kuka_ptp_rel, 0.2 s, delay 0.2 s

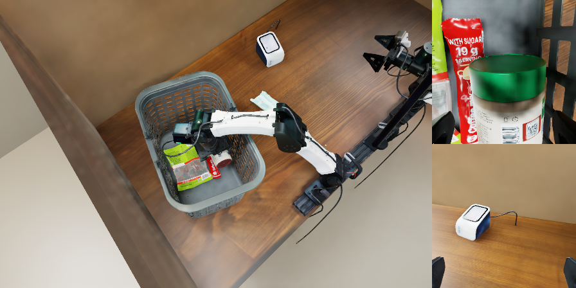R joints 1 0 0 0 -13 -2, 241 -209 202, 97 23 -1, 23 -97 4, 101. L joints 40 132 116 -83 12 61, 337 495 93, 5 -25 -97, -34 -91 22, 76. Camera -71 844 1190, 35 -30 -89, -65 -76 0

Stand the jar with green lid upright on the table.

L: PTP_REL {A1 -0.03, A2 0.03, A3 -0.87, A4 0.89, A5 0.01, A6 -0.04}
L: GRIP(75.9)
